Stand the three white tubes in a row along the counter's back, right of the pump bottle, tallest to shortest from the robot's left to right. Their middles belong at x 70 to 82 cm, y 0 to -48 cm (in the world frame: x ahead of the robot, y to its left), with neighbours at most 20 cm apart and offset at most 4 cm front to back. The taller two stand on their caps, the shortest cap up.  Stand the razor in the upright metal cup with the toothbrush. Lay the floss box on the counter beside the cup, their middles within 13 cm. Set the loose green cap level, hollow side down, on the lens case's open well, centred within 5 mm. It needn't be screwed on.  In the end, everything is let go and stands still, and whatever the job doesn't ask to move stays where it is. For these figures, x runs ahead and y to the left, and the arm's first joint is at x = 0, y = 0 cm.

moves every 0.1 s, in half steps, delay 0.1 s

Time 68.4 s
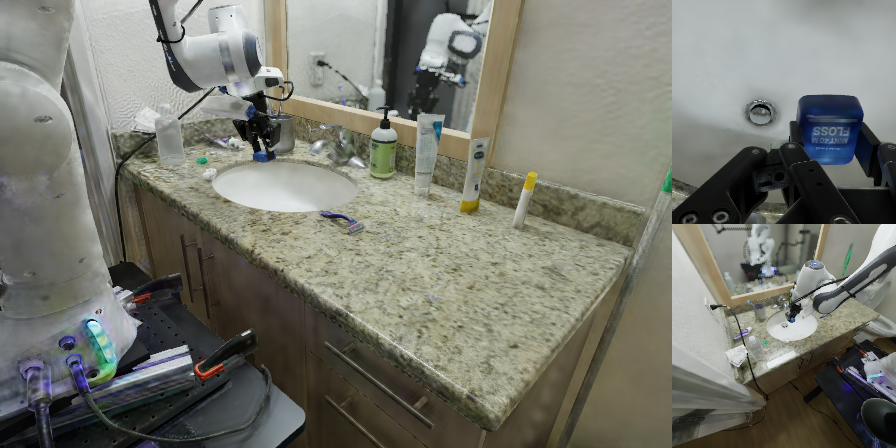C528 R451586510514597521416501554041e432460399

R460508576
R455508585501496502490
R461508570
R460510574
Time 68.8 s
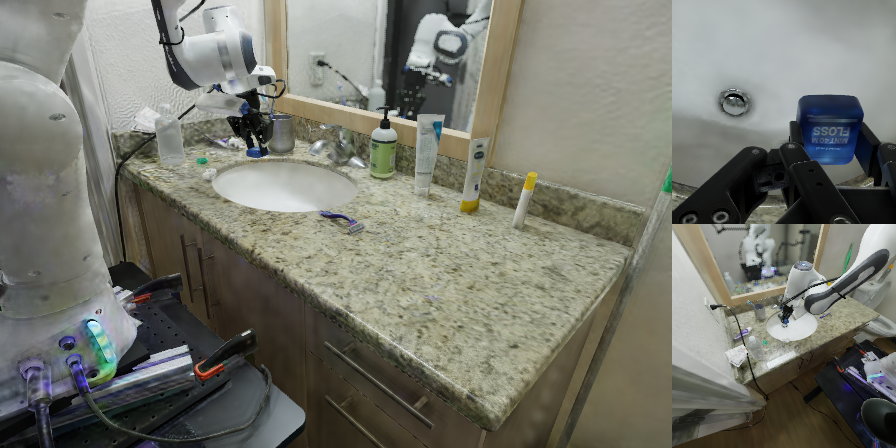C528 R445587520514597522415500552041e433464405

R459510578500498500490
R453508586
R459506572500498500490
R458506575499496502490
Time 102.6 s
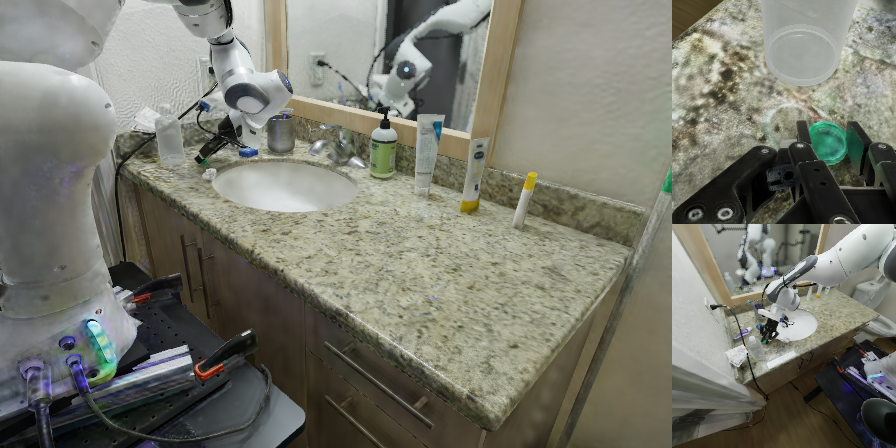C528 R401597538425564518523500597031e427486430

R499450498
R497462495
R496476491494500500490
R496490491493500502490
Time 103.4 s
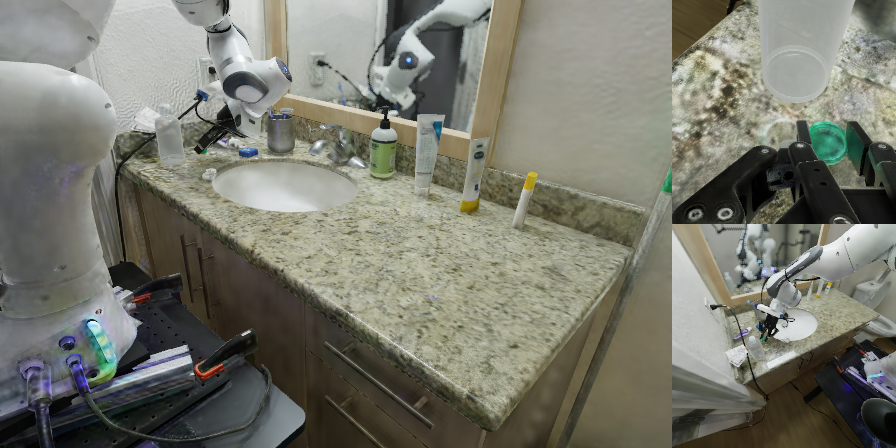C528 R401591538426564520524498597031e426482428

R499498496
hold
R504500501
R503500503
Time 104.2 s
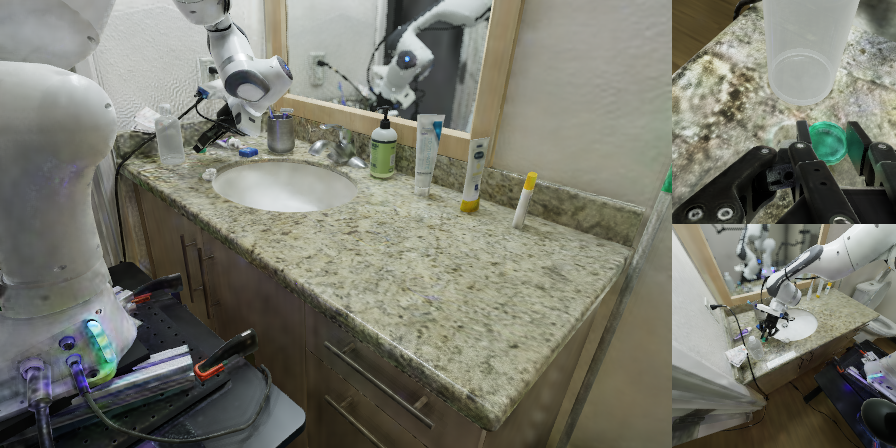C528 R401590537425564517523500597031e426482428

R499506502
R499506502
R499506496500498494490
R498504491501498488490
R498502479501494475490
R496498470502494465490
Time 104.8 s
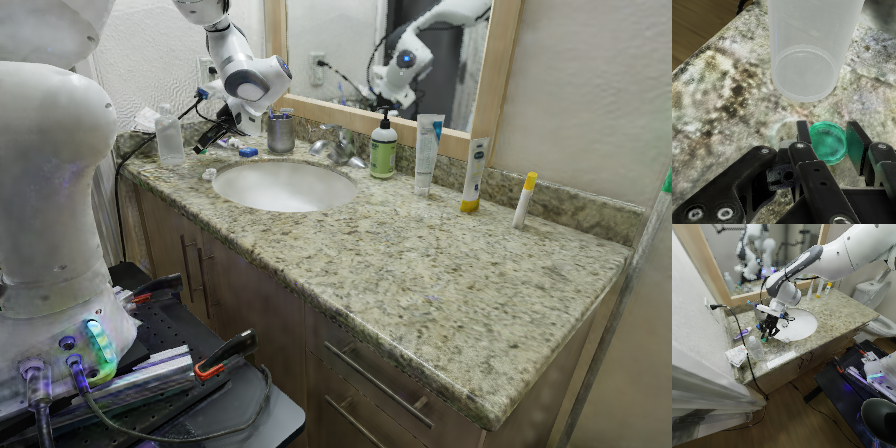C528 R401591537426566515521500598031e425482428

R496494457502492455490
R494488446504492449490
R497486439505492447490
R498486433505490447490
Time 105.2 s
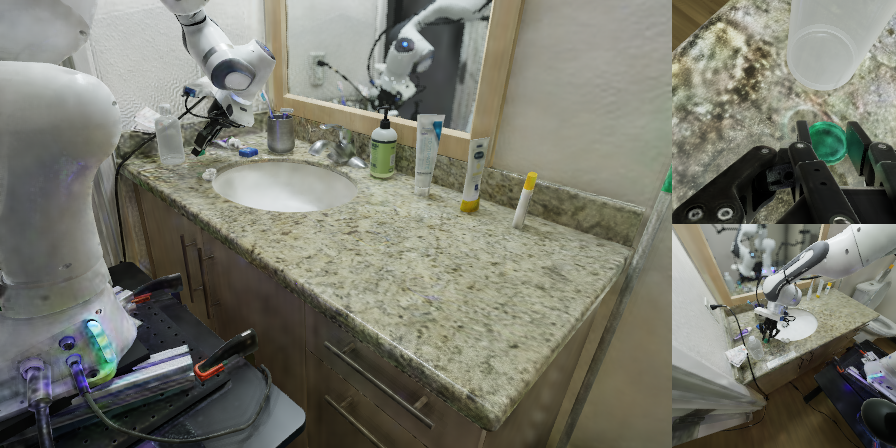C528 R400591533443582511513496599031e418476424

R501488430505490447490
R504492428506490448490
R504494428506490448490
R502494428506490448490
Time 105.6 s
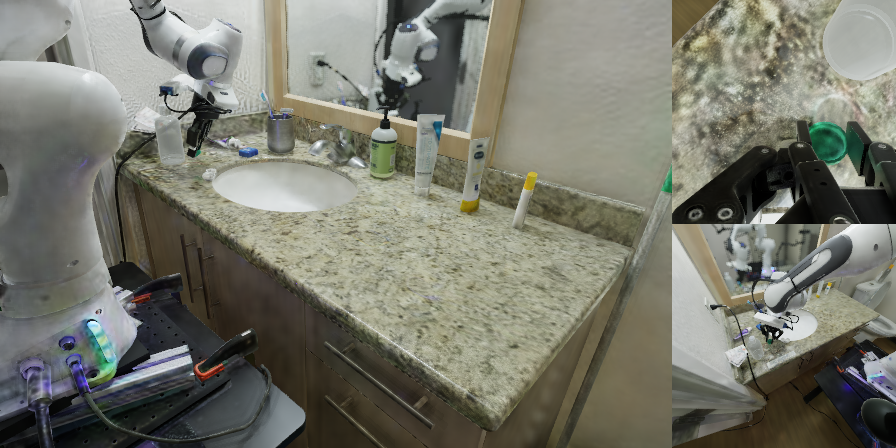C528 R400591526466594509505493600031e410468418

R499492429506488450490
R499492431508488450490
R499492431507488452490
R497492431507488452490
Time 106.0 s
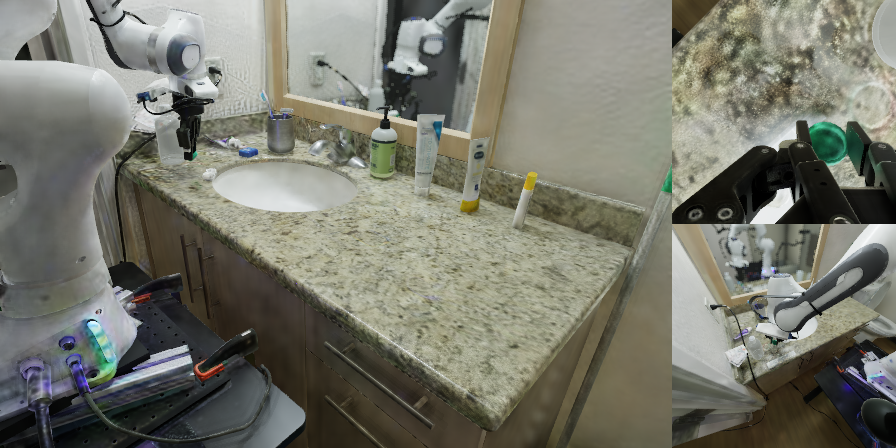C528 R400591518493599508496492600031e402463412

R494494432507486454490
R491494435509486455490
R489498437508484457490
R489500437506484458490
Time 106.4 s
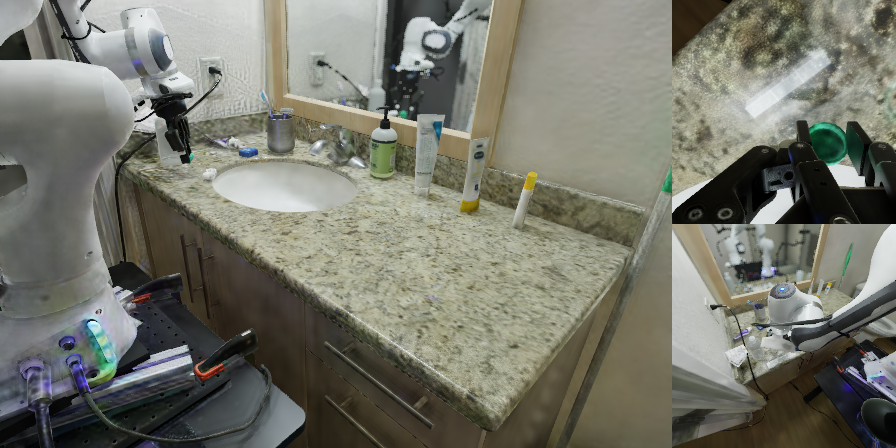C528 R401590511520597510488493599031e396460407

R487502436506484458490
R488502434504484457490
R488502432502484457490
R489502430499484458490
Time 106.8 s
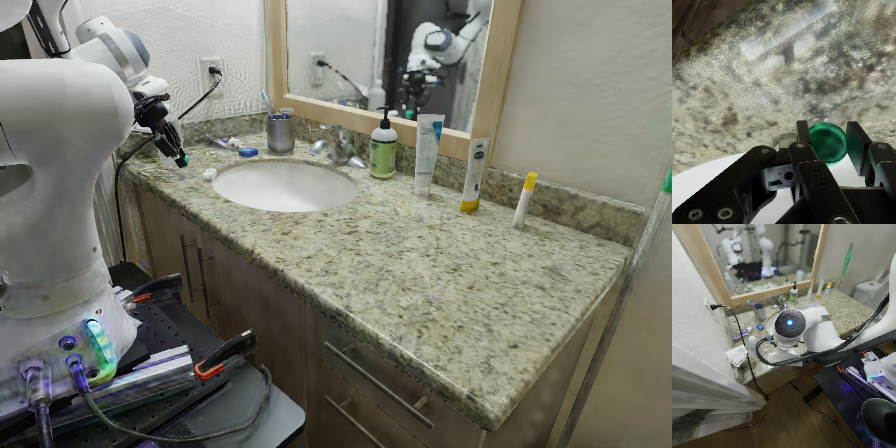C528 R401591505541590514480494598031e391459404

R490504439498486462490
R491508445499488466490
R494514457498490477490
R493520465496492484490
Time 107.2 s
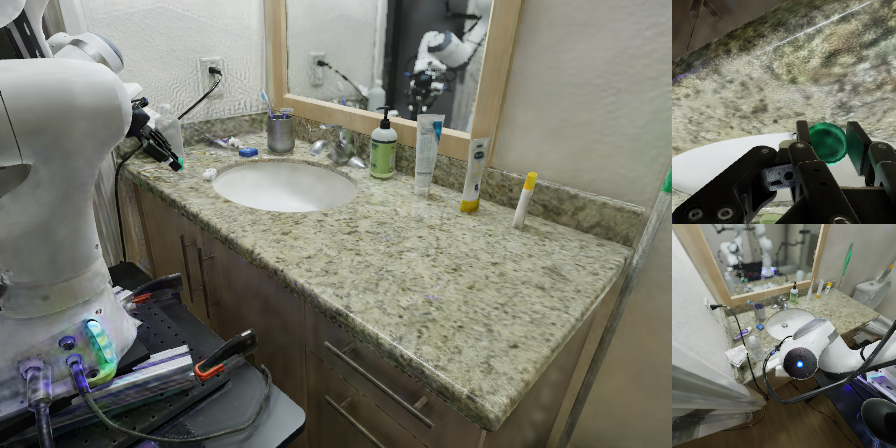C528 R400590498559578518474497596031e386460401

R496528472496494493490
R496530478495494496490
R495532480496494499490
R495532482496494501490
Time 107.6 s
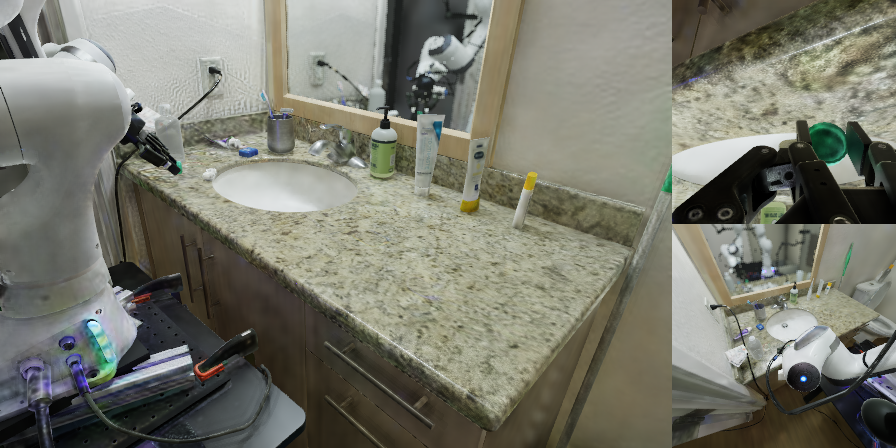C528 R400592496563576518473499596031e384460402

R490534483496494501490
R488536484495494503490
R487532486497494503490
R485526487496494505490
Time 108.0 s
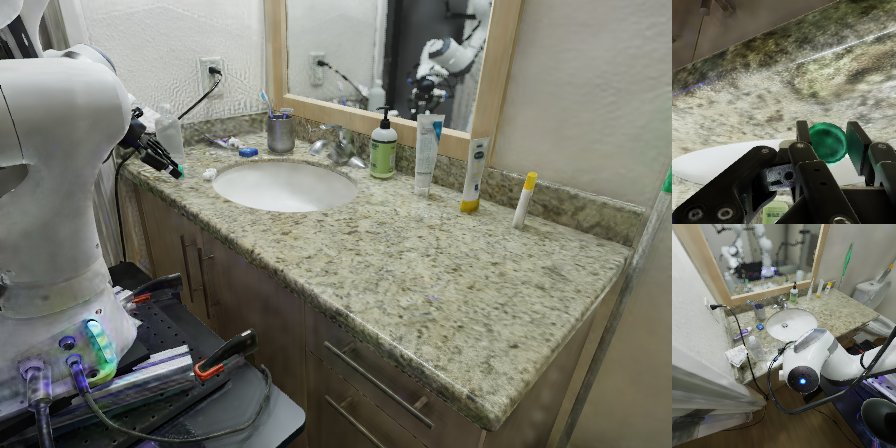C528 R401595496564575518474500596031e383461403

R484522489496494505490
R484518491496494505490
R484518491496494505490
R484518491496494505490
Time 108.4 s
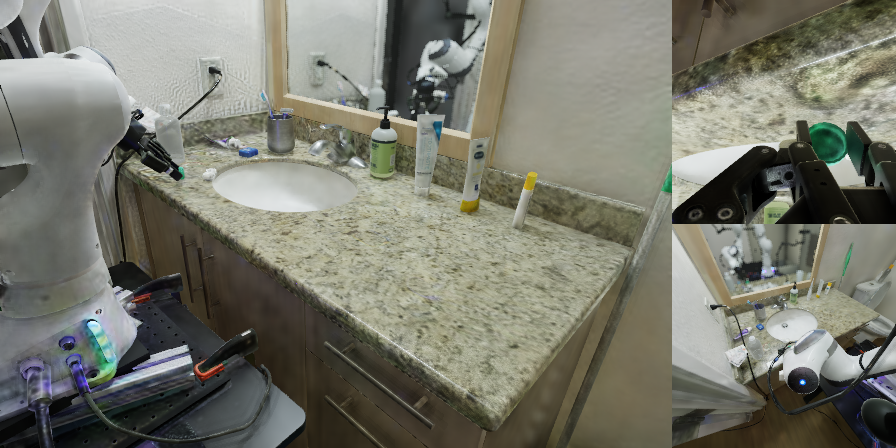C528 R401595496564575518474499596031e383462403

R486516490496494505490
R491514489497496503490
R496508491
R498502493
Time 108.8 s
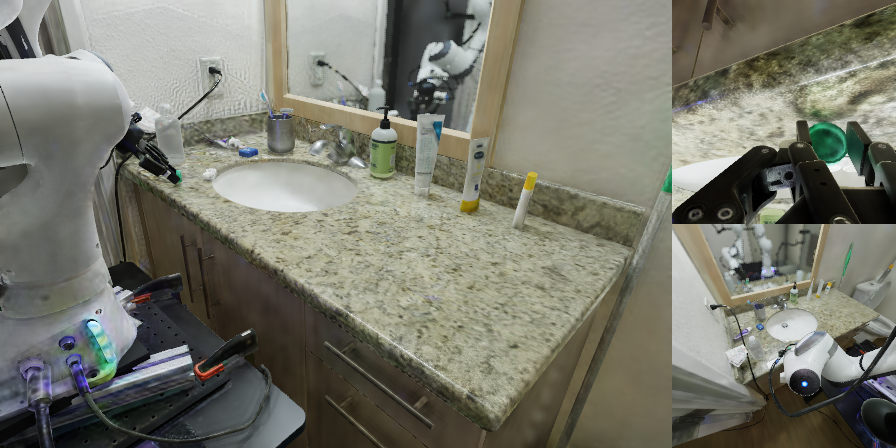C528 R399598495562576519472500596031e382462403

hold
hold
hold
hold
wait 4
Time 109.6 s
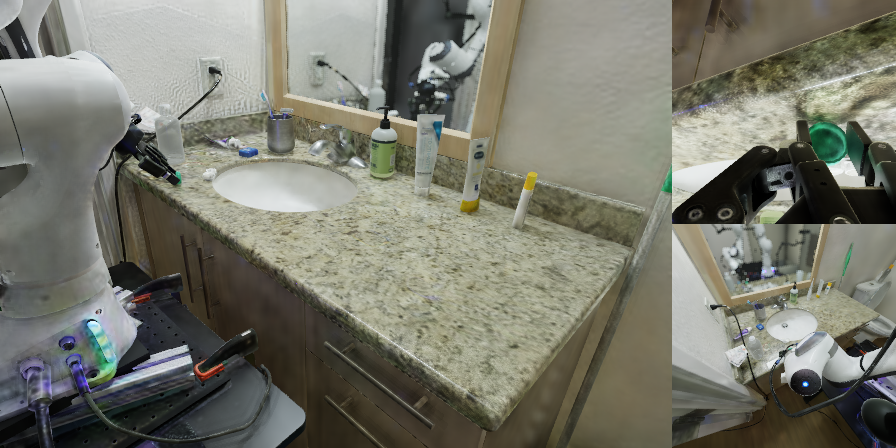C528 R399598494562576519471500596031e382462403

hold
hold
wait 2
R502500499499500502522
R502500499500500500522
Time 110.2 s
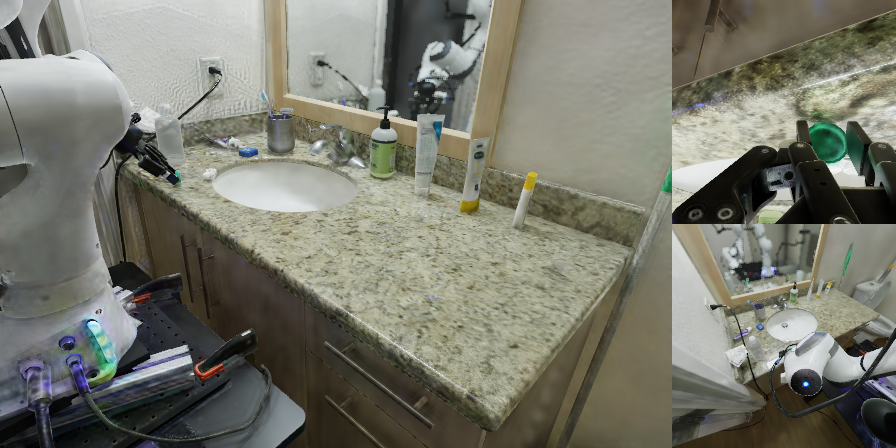C528 R399597494562576519471500596031e383462403

R502500499500500500522
R502500501500500500514
R502482501500500500508
R501464502
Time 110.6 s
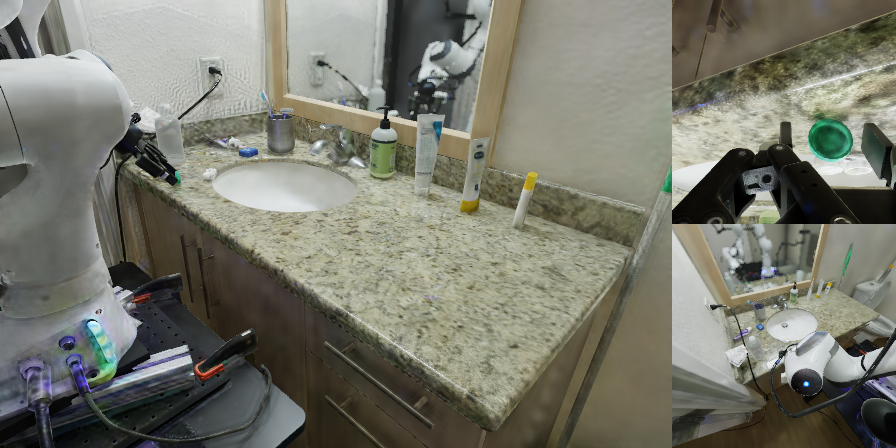C528 R399597494562576519471500596054e384461402

R504458501497500512500
R507458498492502521500
R510470494488502534500
R506482493485502546500
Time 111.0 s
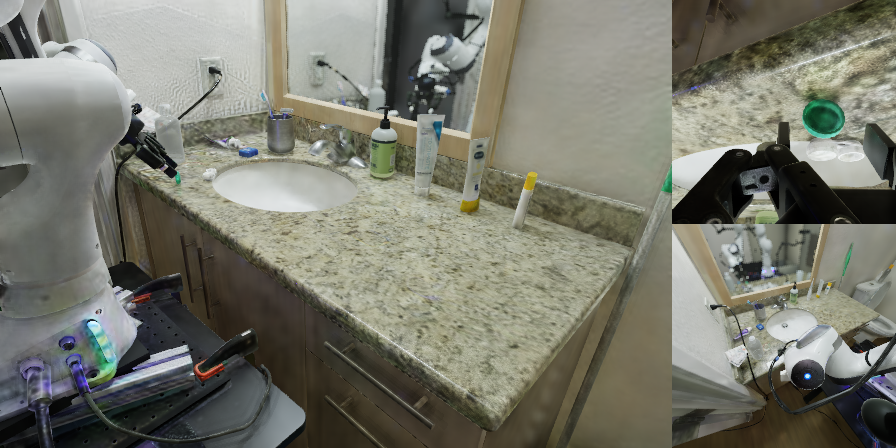C528 R399592495556581517470500595056e388458400

R502490494484502549500
R500494494485502552500
R497498495485502552500
R495500496485500552500
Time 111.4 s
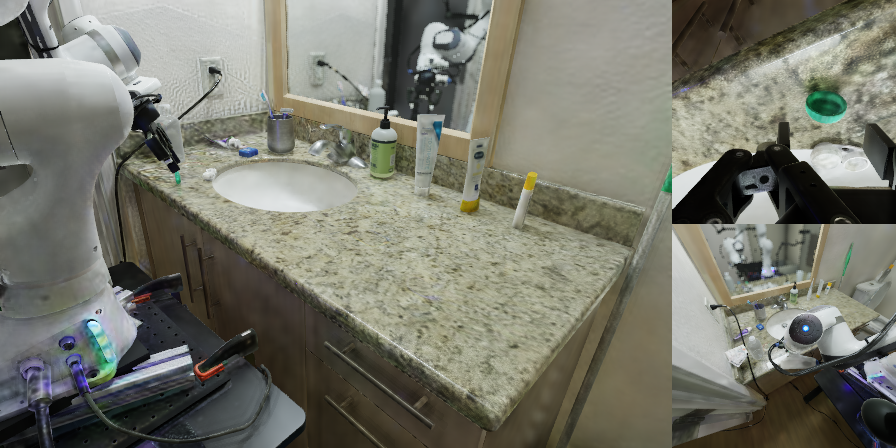C528 R400590495533594509471501596056e396455397

R494502498485500552500
R494502500488500551500
R495504503488500551500
R495504505488502551500
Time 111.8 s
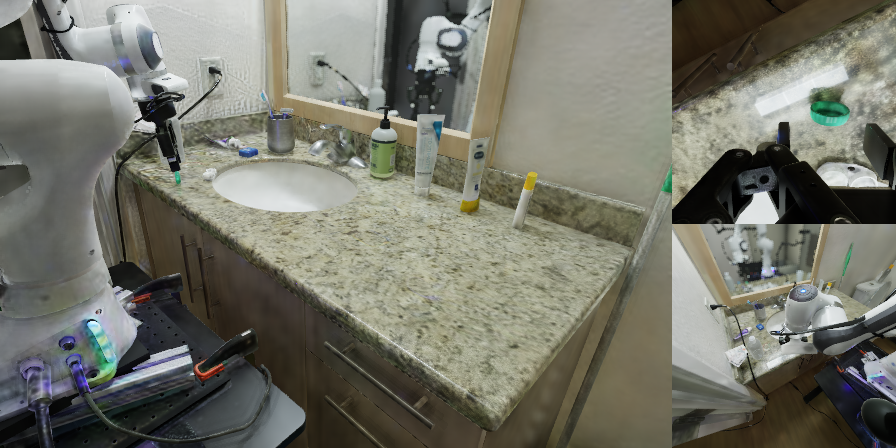C528 R400590494507600502471500596056e401455397

R496506507486502550500
R494506507482500549500
R493508510481500551500
R489512516481500551500
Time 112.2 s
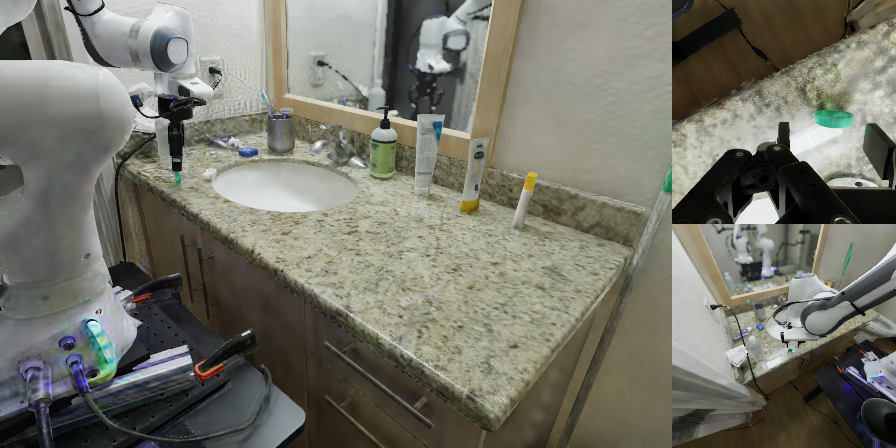C528 R401589492482598496471499596056e405455399

R491516518481500551500
R490520520481500553500
R490522522481500553500
R491522524481502553500
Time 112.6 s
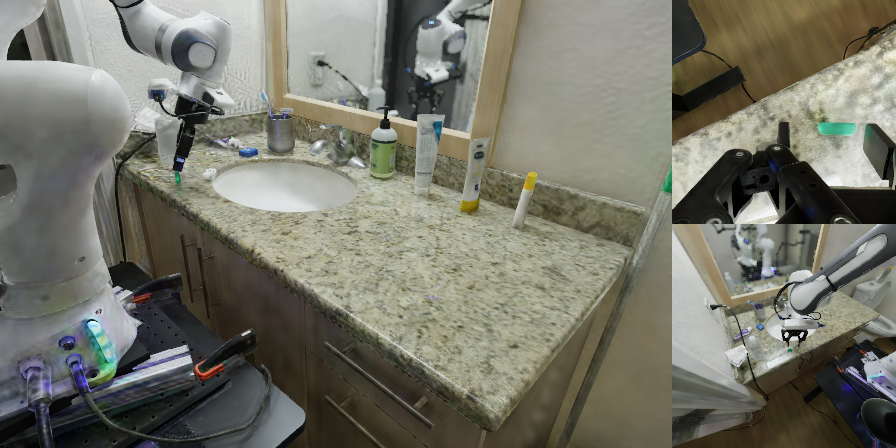C528 R401589491458590488470499595056e409458404

R491522524481502551500
R491522524483502547500
R491520524485500537500
R491518524487500530500
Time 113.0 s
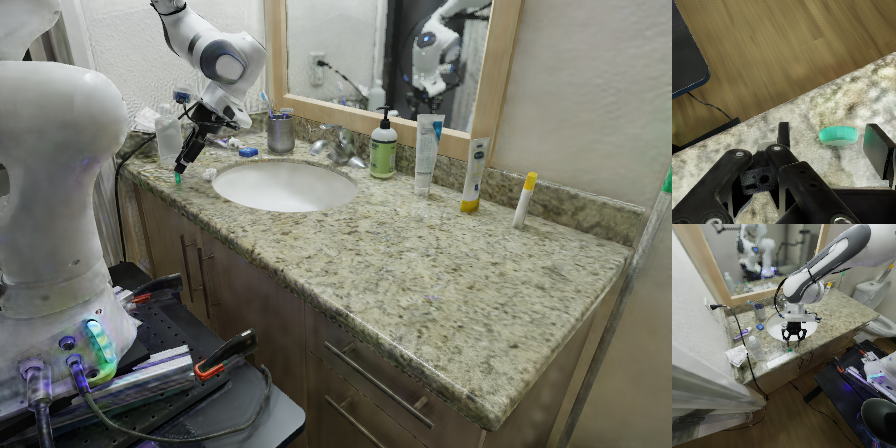C528 R402590492439577482471499596056e414463412

R487516523490502520500
R486512521492502514500
R487510517493502509500
R489508516494502507500
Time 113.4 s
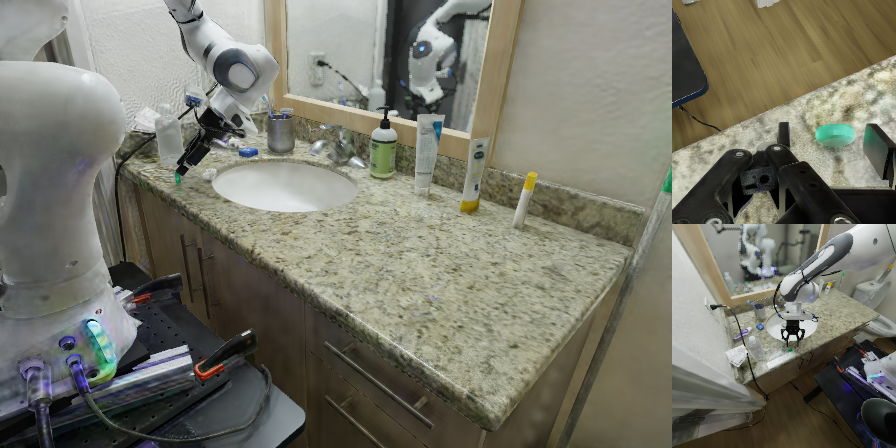C528 R401591493435573480470499595056e416467416

R490508514494502507500
R492510512494502507500
R495512511495504505500
R497510510
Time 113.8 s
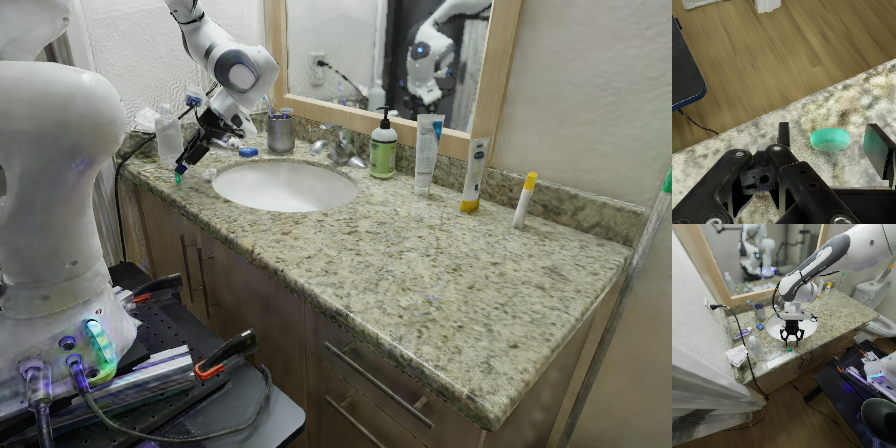C528 R400591494433571480470499595056e416468417

R498506506
hold
R498496499
R498494499
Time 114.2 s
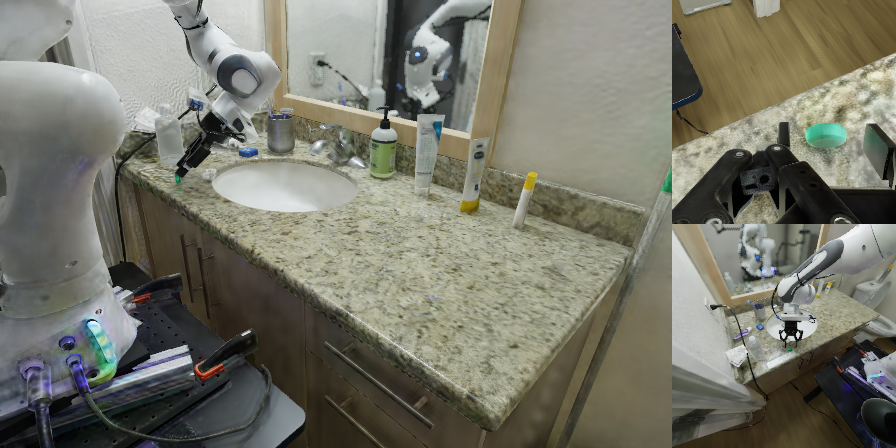C528 R400592495432571479471500596056e416470419

R499494498
R499496496
R499496496
R499496496
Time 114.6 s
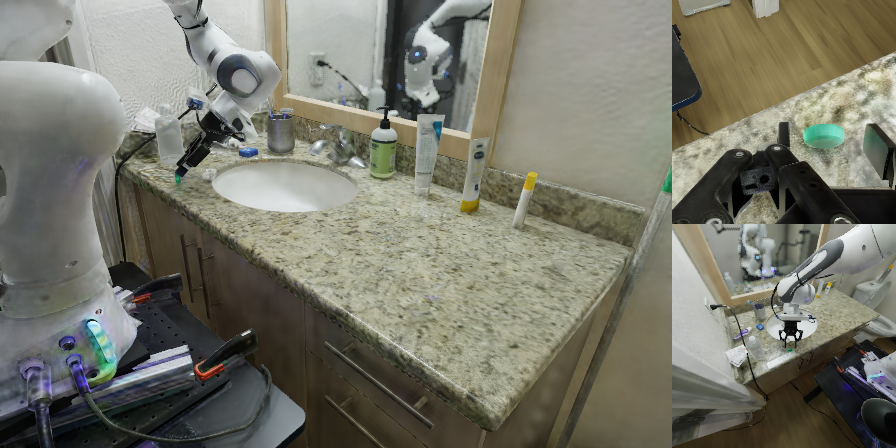C528 R400592495432571479471500596056e416470419

R499496496
R499496496
R499496496
R499498496
R500500494
R500500494
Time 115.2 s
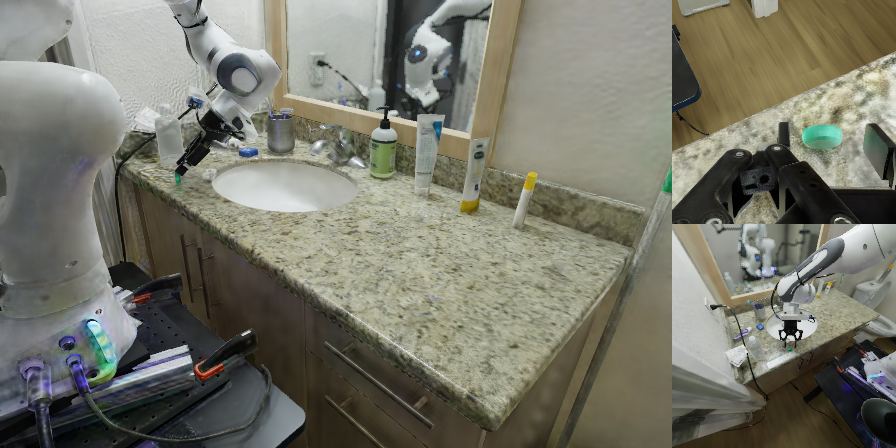C528 R400591495432571480472500596056e416469419

R502502494
R501502496
hold
hold
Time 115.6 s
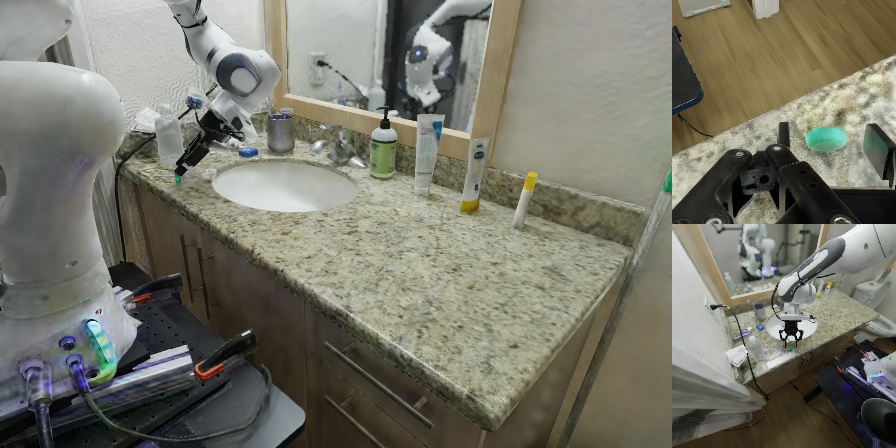C528 R400591494432570479472501596056e416469418

R499508504
R496514507
R496522507
R498528508
R500534508
R501538511
